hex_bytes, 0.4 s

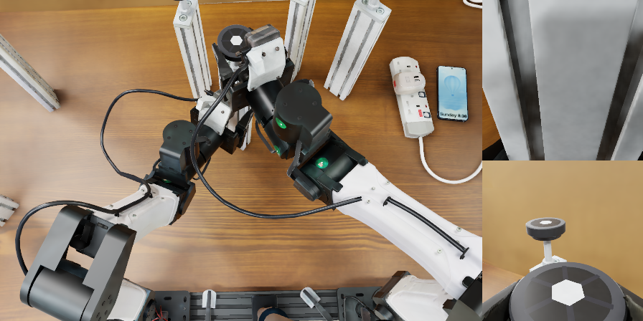R -18 537 365, -47 0 88, 88 2 47, 57. L -16 735 362, 57 19 80, 82 0 -58, 61. Camera 911, -2 95 31, 100 2 0

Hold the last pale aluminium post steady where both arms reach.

8047E57B12AD81280589780D8148007F5818816878
